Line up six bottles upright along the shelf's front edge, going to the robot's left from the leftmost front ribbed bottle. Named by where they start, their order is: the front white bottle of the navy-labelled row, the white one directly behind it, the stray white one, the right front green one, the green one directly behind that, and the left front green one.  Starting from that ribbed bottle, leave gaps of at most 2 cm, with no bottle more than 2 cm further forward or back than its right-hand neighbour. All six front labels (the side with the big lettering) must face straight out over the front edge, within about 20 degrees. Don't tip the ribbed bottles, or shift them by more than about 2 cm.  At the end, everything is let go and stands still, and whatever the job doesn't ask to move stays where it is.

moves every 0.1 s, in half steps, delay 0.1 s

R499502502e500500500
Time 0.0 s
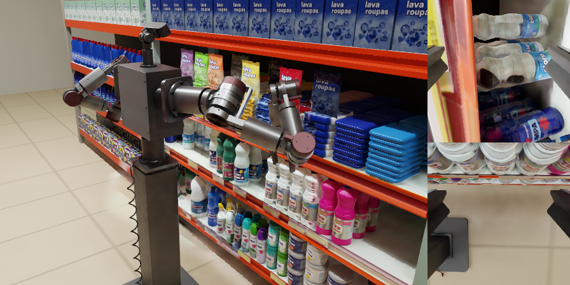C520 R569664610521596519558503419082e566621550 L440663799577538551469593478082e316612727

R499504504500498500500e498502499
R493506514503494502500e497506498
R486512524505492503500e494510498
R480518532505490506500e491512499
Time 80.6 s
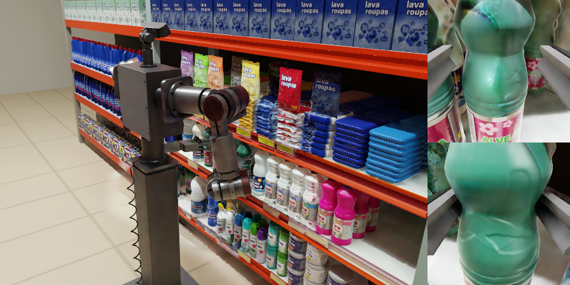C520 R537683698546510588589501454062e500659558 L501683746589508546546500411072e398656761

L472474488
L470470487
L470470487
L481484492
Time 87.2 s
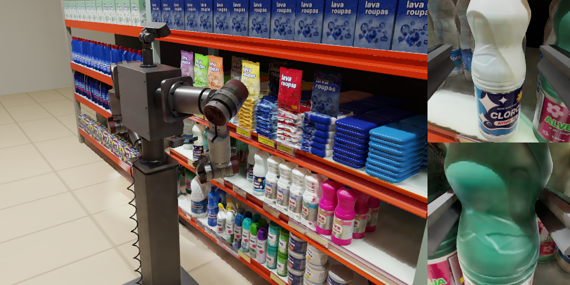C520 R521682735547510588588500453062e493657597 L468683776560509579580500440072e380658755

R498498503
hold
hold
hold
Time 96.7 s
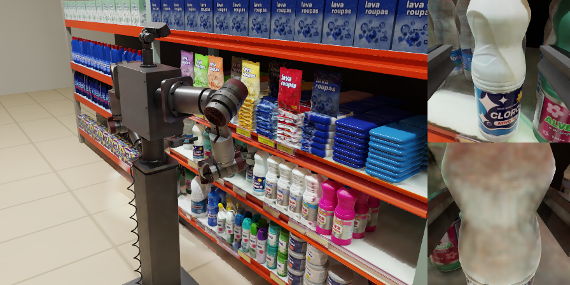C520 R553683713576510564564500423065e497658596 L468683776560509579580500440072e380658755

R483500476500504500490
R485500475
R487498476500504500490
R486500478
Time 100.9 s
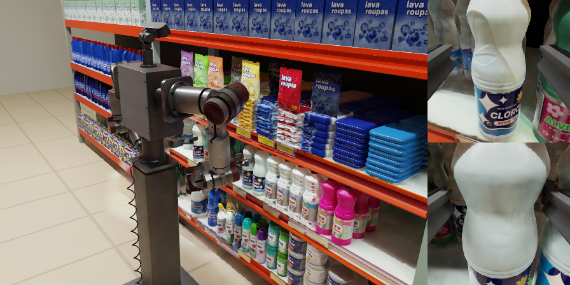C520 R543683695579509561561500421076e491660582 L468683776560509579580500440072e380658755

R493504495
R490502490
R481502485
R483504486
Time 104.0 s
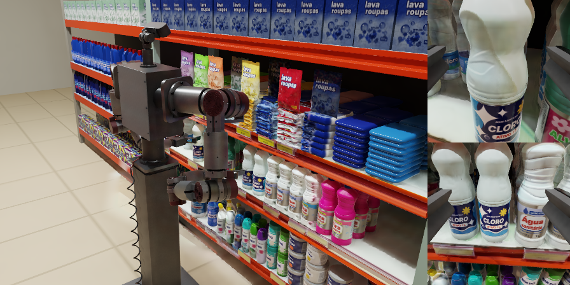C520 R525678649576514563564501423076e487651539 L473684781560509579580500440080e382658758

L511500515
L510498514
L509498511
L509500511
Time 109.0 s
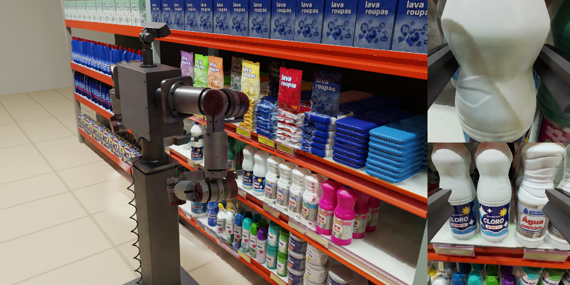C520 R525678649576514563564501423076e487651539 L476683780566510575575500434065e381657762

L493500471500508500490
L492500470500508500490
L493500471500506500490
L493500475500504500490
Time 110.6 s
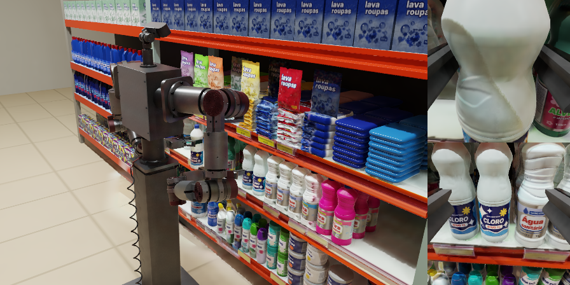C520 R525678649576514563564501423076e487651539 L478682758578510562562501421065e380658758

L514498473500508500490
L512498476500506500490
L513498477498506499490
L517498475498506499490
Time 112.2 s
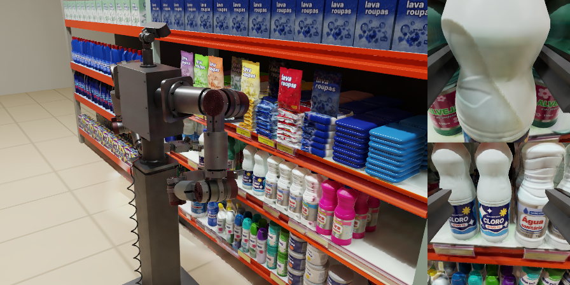C520 R525678649576514563564501423076e487651539 L491682738588510546546501411065e387658753

L517500475498506499490
L516500477500504500490
L516498477500506500490
L517498475501506498490
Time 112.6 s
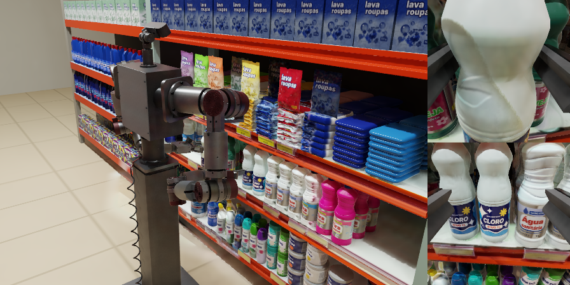C520 R525678649576514563564501423076e487651539 L494682734590510543543500410065e389658752

L519498476501506498490
L518498474500508500490
L518498474500508500490
L517498475500506500490
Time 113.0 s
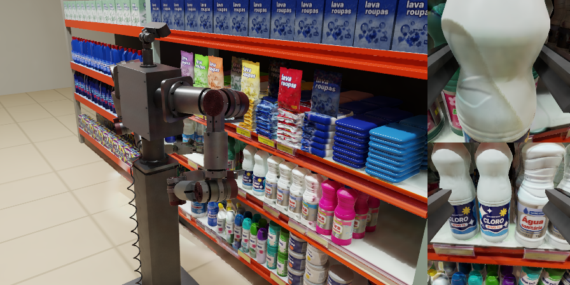C520 R525678649576514563564501423076e487651539 L498682728592510538538501407065e391658751

L519498476500506500490
L516498477
L518498478498506499490
L519498476498508499490
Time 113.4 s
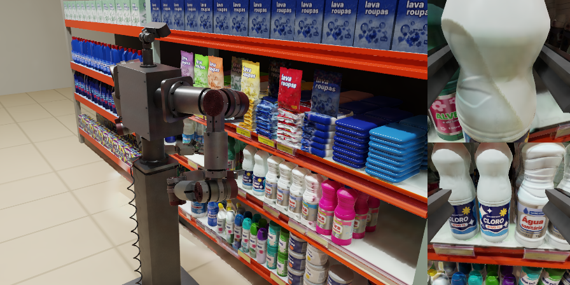C520 R525678649576514563564501423076e487651539 L501682723594510534534500406065e393657750

L520498478500508500490
L520498478500506500490
L520498478500506500490
L519498476500506500490
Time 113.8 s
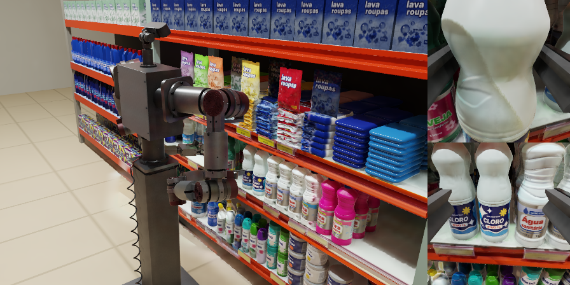C520 R525678649576514563564501423076e487651539 L505682719595510530530500405065e395657749

L519498476500506500490
L518498478500506500490e523496499
L511498488e520496502
L513496492501504498490
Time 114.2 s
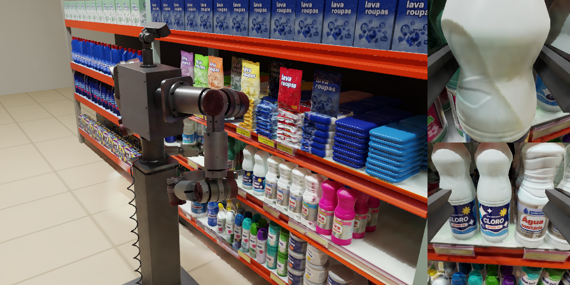C520 R525678649576514563564501423076e487651539 L508682715596510526526500403065e398656749

L516498491
L517498493500504500490
L516498491
L515498493
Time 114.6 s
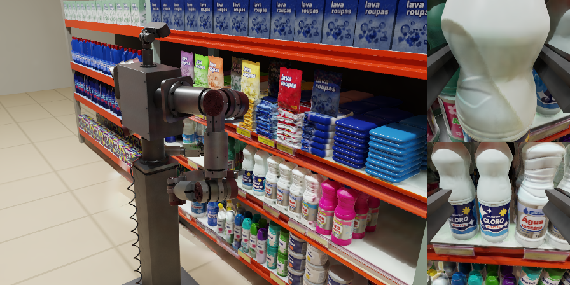C520 R525678649576514563564501423076e487651539 L511682714597510524524501403065e401656749

L513498492500502500490
L510498492
L509498494498504499490
L509498494
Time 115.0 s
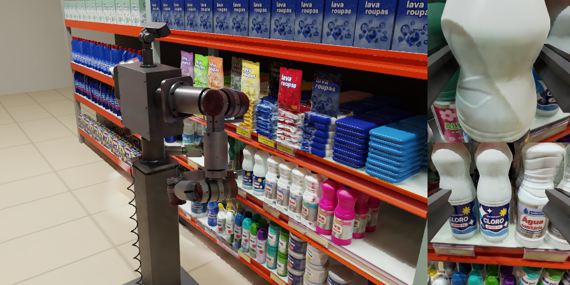C520 R525678649576514563564501423076e487651539 L513682712597510522522500402065e402655749

L509498497
L508498496
L506500495
L505500496500502500490
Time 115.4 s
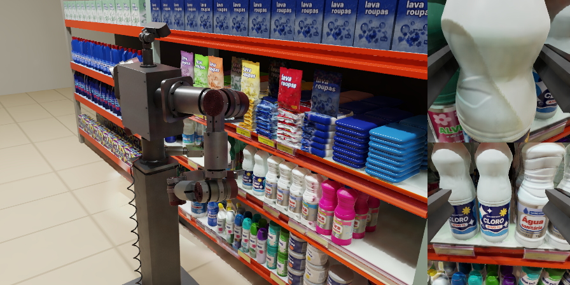C520 R525678649576514563564501423076e487651539 L514682712597510521521500402065e403655749

L505498496e513496506
L507498497
L507496497
L505498496
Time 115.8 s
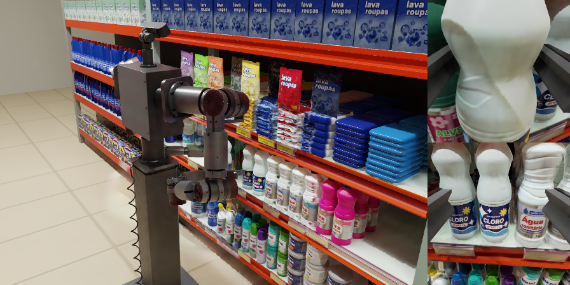C520 R525678649576514563564501423076e487651539 L515682712597510521521500402065e405655749

L503502499
L501502498
L501504498
L501504498
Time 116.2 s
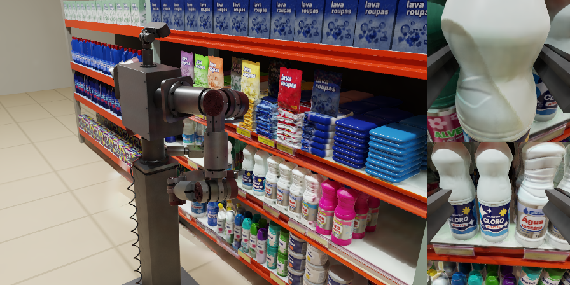C520 R525678649576514563564501423076e487651539 L516683712597510521521500402065e405655749

L501504498
L500504500
L498502499
hold
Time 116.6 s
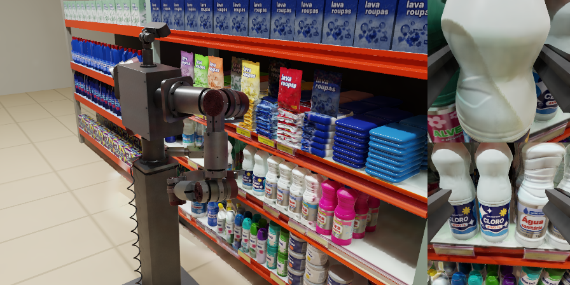C520 R525678649576514563564501423076e487651539 L516684712597510521521500402065e405654749

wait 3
L501498498
L501494498
L512496496500502500490
L523498494
L529496493501502498490
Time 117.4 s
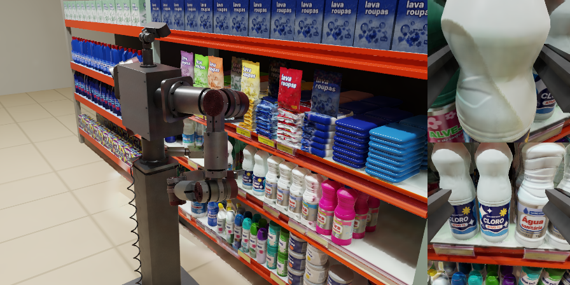C520 R525678649576514563564501423076e487651539 L518683710598510520520500402065e406654748

L522496493
L521496498
L523498499
L526498498
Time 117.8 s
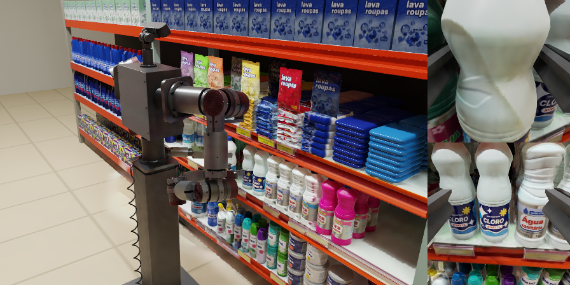C520 R525678649576514563564501423076e487651539 L523683710598510519519500402065e409653747

L524496497
L520496499
L514498500
L513498502500496500490e520490489
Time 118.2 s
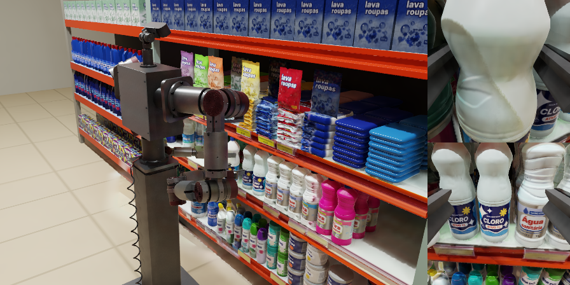C520 R525678649576514563564501423076e487651539 L526683709598510519519500402065e412652745

L514496505e520490485
L515494503500496500490
L514498505500494500490
L512496501
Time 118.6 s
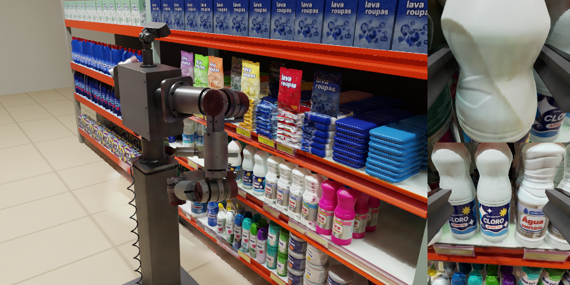C520 R525678649576514563564501423076e487651539 L529683710597510523523500403065e414651743

L510496502
L509498504500496500490
L509498504e515492489
L507496500
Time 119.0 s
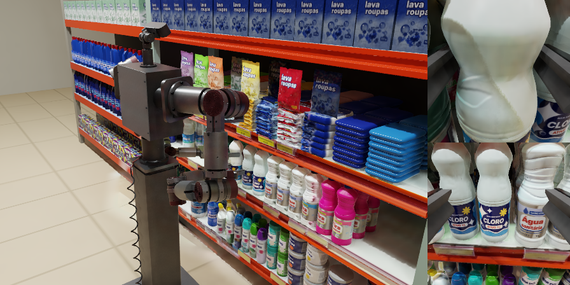C520 R525678649576514563564501423076e487651539 L530683711596511525525500403065e415650741

L508496503
L506498502501498498490
L506498502
L506496499
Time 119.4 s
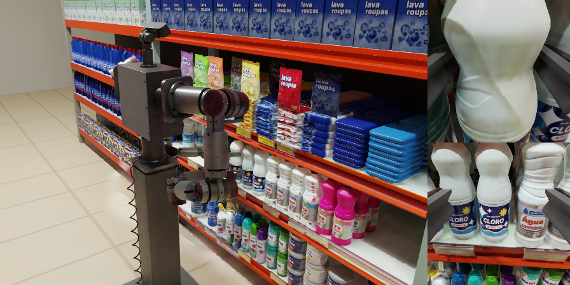C520 R525678649576514563564501423076e487651539 L532683712596510526526500403065e417649740

L506498502500498500490
L506498502
L504498501
L506498502500498500490e516490494
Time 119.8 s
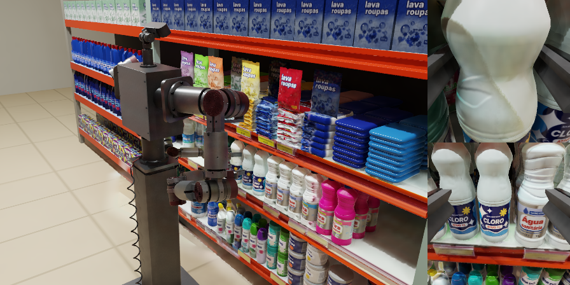C520 R525678649576514563564501423076e487651539 L532683712596510527527500404065e418648738

L506498502e517490493
L508494503501498498490
L505496503
L504498501500498500490
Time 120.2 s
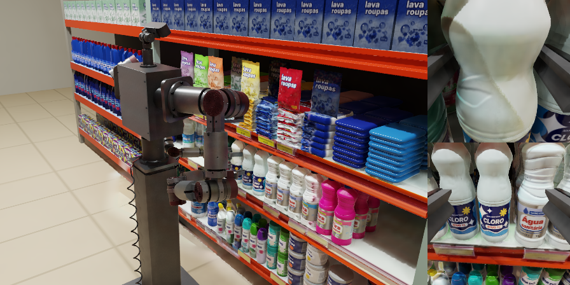C520 R525678649576514563564501423076e487651539 L533683712595510528528500404065e419647737

hold
hold
hold
hold
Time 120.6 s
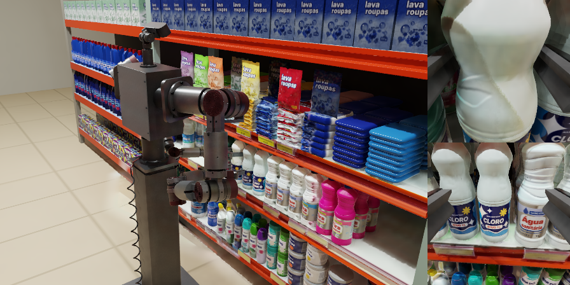C520 R525678649576514563564501423076e487651539 L534683712595510528529499404065e419647737

L502504501500500500514
L500512500500500500509
L493508500500502500508
L486506500502504501500
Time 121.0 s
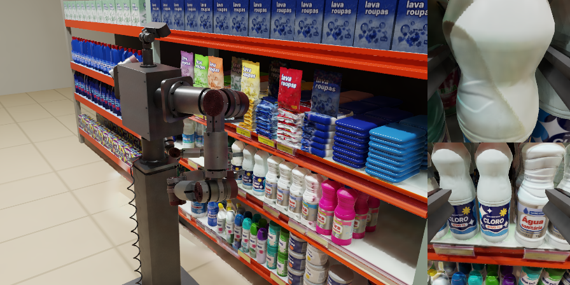C520 R525678649576514563564501423076e487651539 L534683712596509528528499404073e419647737

L484506501502506501500
L484506499499506502500
L483506500499506502500
L484504499
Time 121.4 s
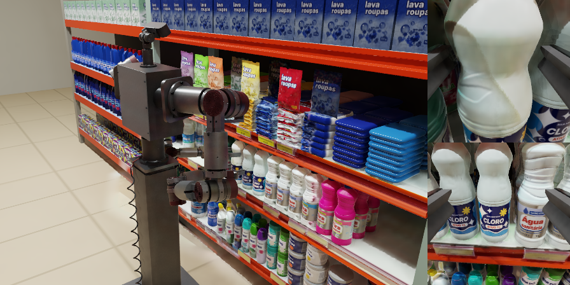C520 R525678649576514563564501423076e487651539 L530683711597509523523499403073e418648743

L480506498500506500500e501502527
L473506493500508500500e499504533
L481504499
L481504499501504503500
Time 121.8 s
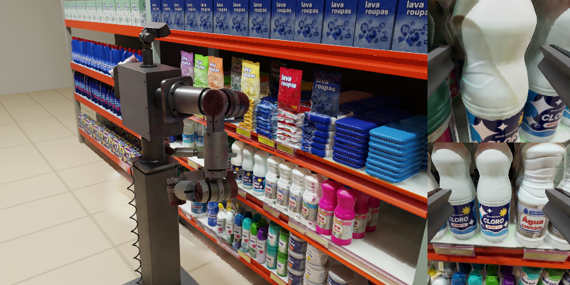C520 R525678649576514563564501423076e487651539 L526683710598509519519499402073e417649747

L475504497
L478506500
L480506498500502500500
L478504497
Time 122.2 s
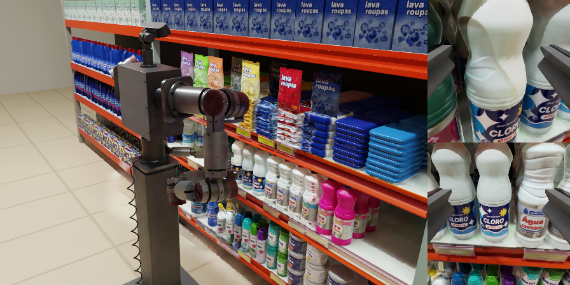C520 R525678649576514563564501423076e487651539 L523683709598509517518499402073e416650749

L478506500
L486506500
L484490499
L478474500
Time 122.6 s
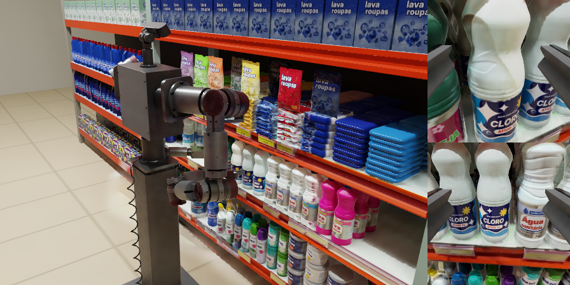C520 R525678649576514563564501423076e487651539 L519682708598508517517500401073e414651751

L474470499
L476470500
L486484500
L494498501
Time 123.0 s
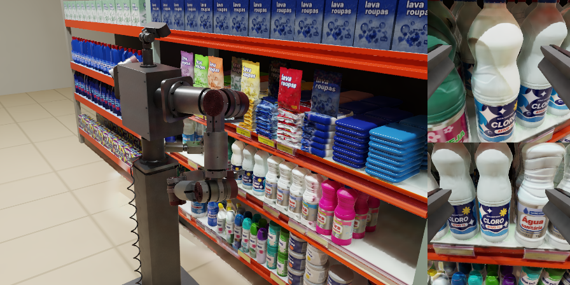C520 R525678649576514563564501423076e487651539 L515675708598508517517500401073e413651753

L497504501
L500504500
L500504500
L499504502
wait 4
L481506506e485506504
L432516524499494502500e446520511
L376526548498488506500e398532517
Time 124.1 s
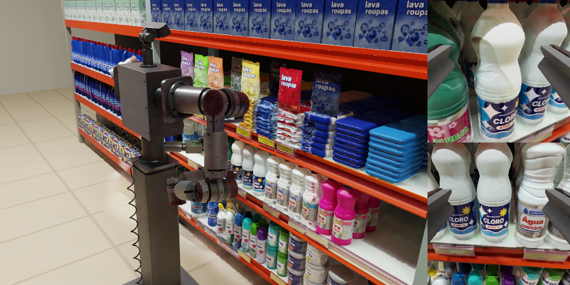C520 R525678649576514563564501423076e487651539 L509676710598508518519500402073e406653755

L336526564497482508500e361532521
L325516576497480508500e350520520
L344504570499480509500e367506517
L395502549500486507500e411498509
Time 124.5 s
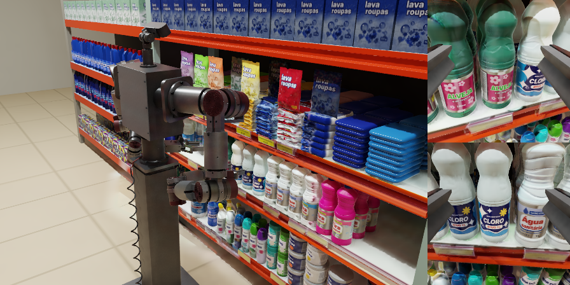C520 R525678649576514563564501423076e487651539 L477678725594513531531500405073e385657758

L455502520499494502500e461498504
L489502505
hold
hold
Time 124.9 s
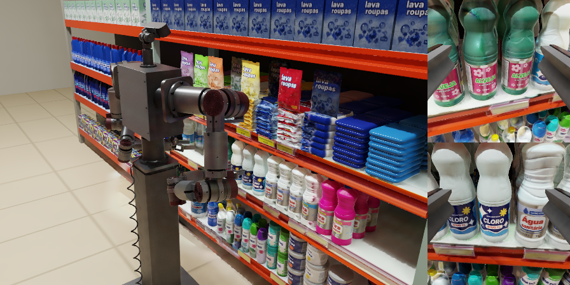C520 R525678649576514563564501423076e487651539 L471679727593514533534499406073e377657759

hold
hold
hold
hold
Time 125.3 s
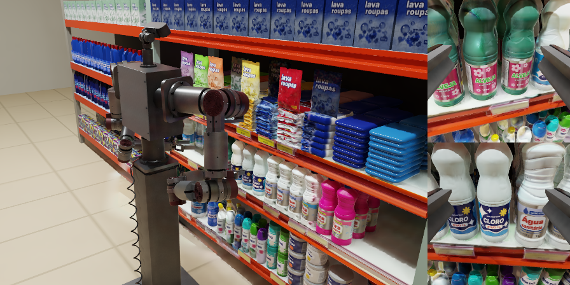C520 R525678649576514563564501423076e487651539 L471679727593514533534499406073e377657759

hold
hold
hold
hold
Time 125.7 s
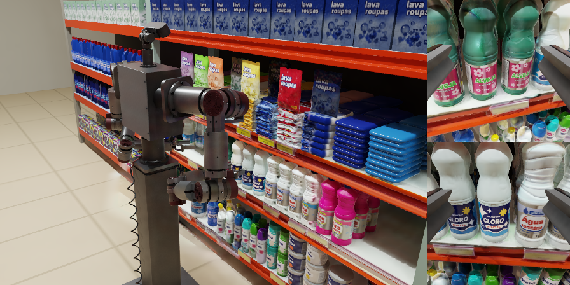C520 R525678649576514563564501423076e487651539 L471679727593514533534499406073e377657759

hold
hold
hold
hold
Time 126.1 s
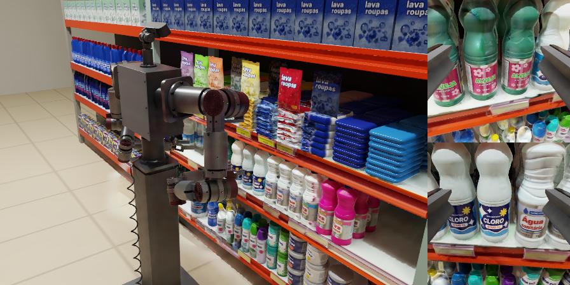C520 R525678649576514563564501423076e487651539 L471678727593514533534499406073e377657759

done
